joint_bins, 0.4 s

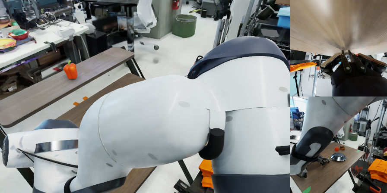R joints 43 82 -30 -55 -12 97 135, 624 118 15, -13 -81 -58, 98 -18 3, 22. Camera 254 406 586, 50 -60 -62, -77 -64 0

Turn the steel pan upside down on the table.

128 128 129 128 127 128 128 0
